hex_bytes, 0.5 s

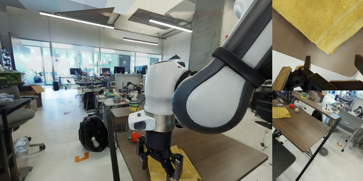R 71 321 295, 1 100 -1, 76 -1 -65, 81. Camera 372, 0 17 99, 100 -3 0

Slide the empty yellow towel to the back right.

84F8279777F97FA788195
